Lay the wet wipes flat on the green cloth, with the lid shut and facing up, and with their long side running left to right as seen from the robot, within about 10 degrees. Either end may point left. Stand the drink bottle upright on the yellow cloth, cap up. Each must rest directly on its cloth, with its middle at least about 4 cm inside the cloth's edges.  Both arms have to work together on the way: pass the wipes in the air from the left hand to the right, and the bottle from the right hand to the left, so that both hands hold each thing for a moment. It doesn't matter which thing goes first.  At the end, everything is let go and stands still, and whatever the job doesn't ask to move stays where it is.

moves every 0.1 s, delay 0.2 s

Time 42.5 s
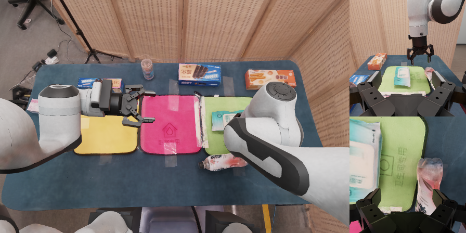C570 R564685291501599485515485402085e567546210 L487647313599517501501500400085e437548231

R495502474495501497500
R497500480497501498500
R498498483497501498500
R499498484497501498500
R499498485497501498500
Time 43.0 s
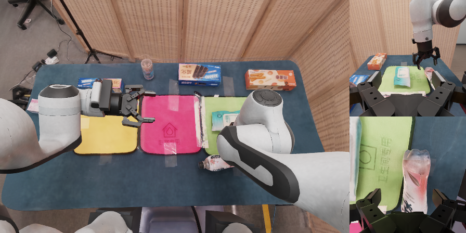C570 R561688283503598479517479404085e566546210 L487647312598517501501500400085e437548231

R499498485497501498500
R498498487
R498498491
R499498495
hold
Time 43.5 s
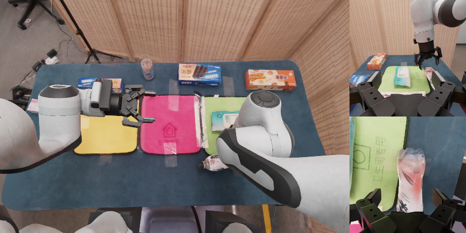C570 R561688280505597476516476404085e566545209 L487647312598517501501500400085e437548231

hold
R502501501
R502502501
R501502501
R501501501
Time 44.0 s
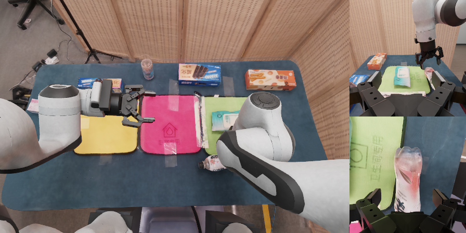C570 R561687279505597476516476404085e567545207 L487647312598517501501500400085e437548231

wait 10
R501509499
R501517496500500501500
R501532492
R501546489501500502500
R500551487
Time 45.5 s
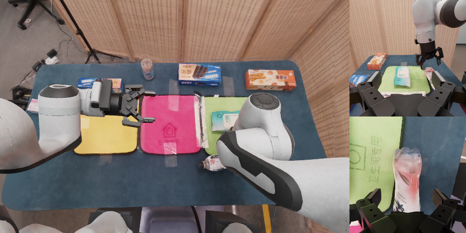C570 R562689279505597476515475404085e566546209 L487647312598517501501500400085e437548231

R499551487
R499539491
R499528496
R497516499
R496508502
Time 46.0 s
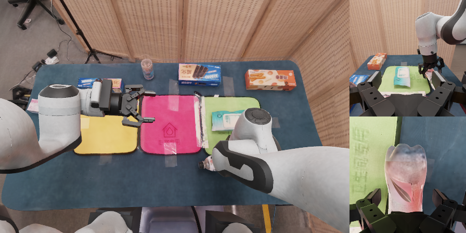C570 R563704274504597475515475405085e561548221 L487647312598517501501500400085e437548231

R495504503
R494502503502501502500
R494502503502501502460
R495503503502501502460
R496503501501500502460
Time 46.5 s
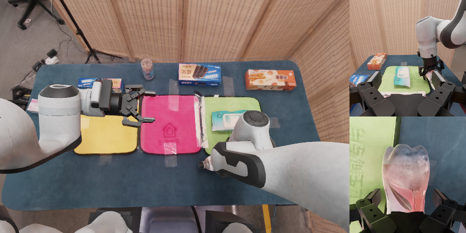C570 R563707273505597475515475405083e559549225 L487647312598517501501500400085e437548231

R498503500501500501460
R500502499500500501460
R500502499500500501460
R500502499500500500460
R500502499500500500460
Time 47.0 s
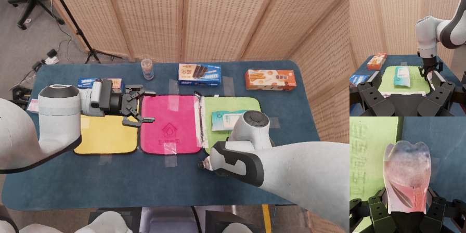C570 R562707274503597476515476404061e559549225 L487647312598517501501500400085e437548231

R500502499
R500502499
R500502499
R500502499
R500496499
R500490499
R500473499
R500455499
R499432499500502504490
R499416500500505508490
R487416509500508520490
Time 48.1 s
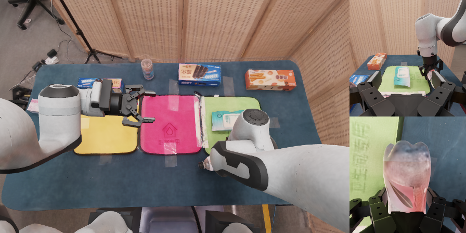C570 R561703274504597475518475405061e561548220 L487647312598517501501500400085e437548231

R474424516500511531490
R459445525500511538490
R450465531500510540490
R444480535500508540490
R443489537500507539490
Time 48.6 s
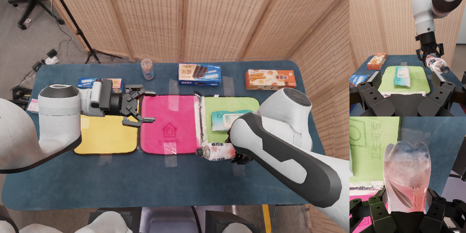C570 R552678280471593477513480403061e571545203 L487647312598517501501500400085e437548231

R444493540501507538490
R446494543502507538490
R447494545504507538490
R447493546505507538490
R449493545507507537490
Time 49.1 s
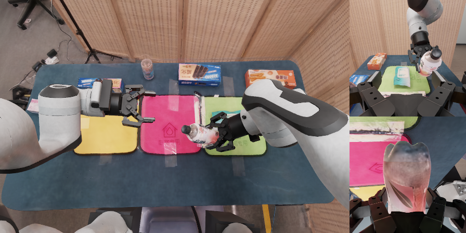C570 R528672293425565486509488401061e565547217 L487647312598517501501500400085e437548231

R450493544508507537490
R455493540507505530490
R461493536505503523490
R471493528503501514490
R480490522502500509490
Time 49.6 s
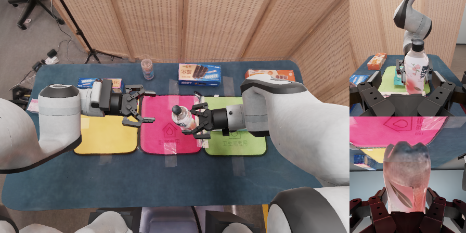C570 R508671306404528499501497400061e554556237 L487647312598517501501500400085e437548231

R490488514502499506490
R497486509502499505490
R501487505501499505490
R502488504501500505490
R502489503501500505490
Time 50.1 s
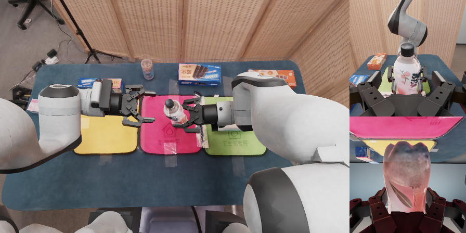C570 R500671312402522500500499400061e550560243 L487647312598517501501500400085e437548231

R501489503501500504490
R501491502500499503490
R500494502
R500497500
hold
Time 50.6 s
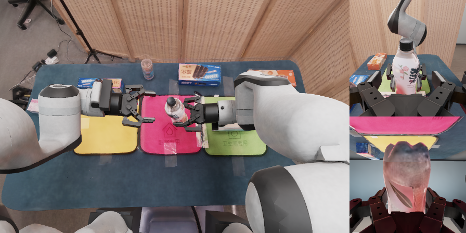C570 R501669313402518500500500400061e551560243 L487647312598517501501500400085e437548231

hold
hold
hold
hold
hold
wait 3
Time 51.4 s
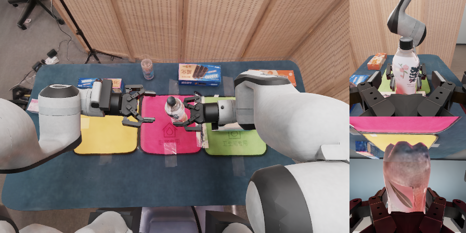C570 R501668313402518500500500400061e551560244 L487647312598517501501500400085e437548231

hold
L508503500
L516506501501500500500
L531510501
L544512502502499500500
L548513502
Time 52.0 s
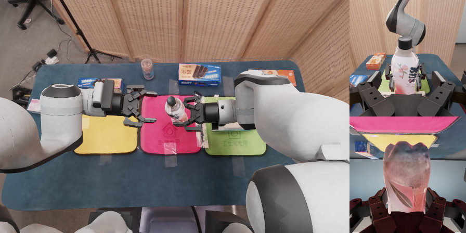C570 R501668313402518499501500400061e551560244 L489648312598518500500500400085e438548231

L546513500
L533511500
L520509502502498498500
L509506503503498498500
L503504505503497498500
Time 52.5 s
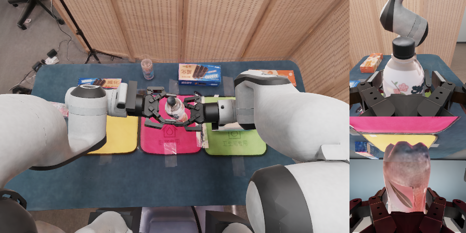C570 R501668313402518499501500400061e551560244 L505650312598519498498499400085e442549233

L501503505503497498460
L501503505503498498460
L501503504503498498460
L502503503503498498460
R499499502 L502503500503499498460
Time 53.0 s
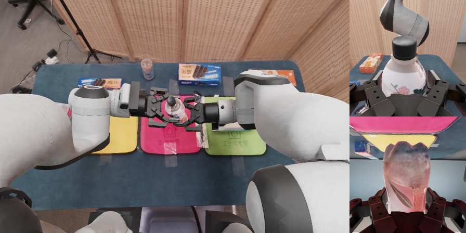C570 R501669313402518499501499400061e551560244 L506651312598519499499499400069e443549233

R499499502 L502503500503499498460
R498499501 L502503500503499498460
R498499501 L502504500502499499460
R497499501 L501503500
R497498501 L501503500
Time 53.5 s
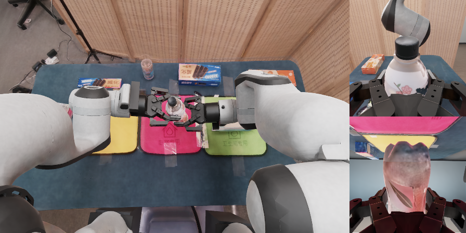C570 R502669313402519499501500400061e551560244 L507651313598518500500501400062e443549234

R497498501 L501502500
R497498501 L501502500
R497497501500501501524 L500503500
R497497501500501501524 L500503500
R497497500500501501524 L500503500
R499499499500500500517 L499502499
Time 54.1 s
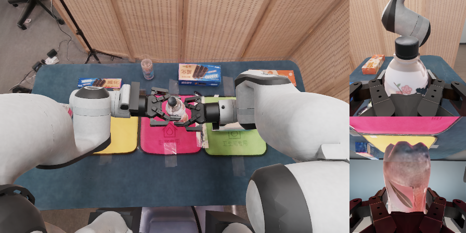C570 R501669313402518499501500400064e551560244 L507651313598517501501501400062e443549234

R509499497501500499508
R517499498 L498497500
R533497497 L493496501
R547494496 L487496501
R559492494 L471497501
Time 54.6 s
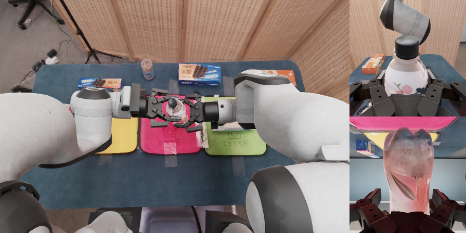C570 R501667314401517500500499400085e552560244 L507653313598518501500502400062e444549235

R564490494 L456497501
R559491494 L437498500499501502490
R551493495 L425498498499502503490
R536496495 L416497498499502504490
R525498495501497499500 L412496499499502504490
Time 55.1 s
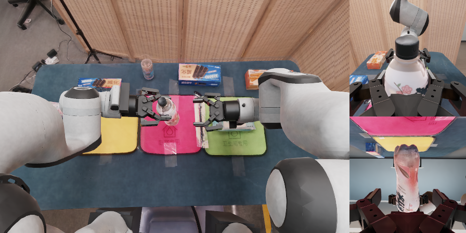C570 R520664314401517502498499400085e558559243 L496654314598520503503502400062e441549235

R515501494500497499500 L411496499498503504490
R510502494500497499500 L411497499498503505490
R508503494500497499500 L412501499497504505490
R508503494500497499500 L412503500497504506490
R508504495500497499500 L414509500496504506490
